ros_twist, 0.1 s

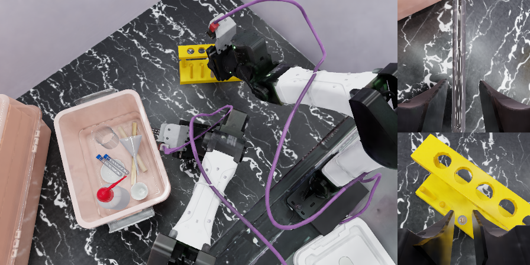R 446 -309 92, 87 -1 -50, 0 -100 1, 23. L 340 -114 37, 75 27 -60, 55 -76 35, 42. Camera 152 6 776, 23 -20 -95, -66 -76 1

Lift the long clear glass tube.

right_twist: {linear: {x: 0.000, y: 0.000, z: 0.000}, angular: {x: 0.00, y: 0.00, z: 0.00}}
right_gripper: {position: 0.023}
left_twist: {linear: {x: -0.003, y: -0.003, z: 0.002}, angular: {x: 0.00, y: 0.00, z: 0.00}}
left_gripper: {position: 0.043}
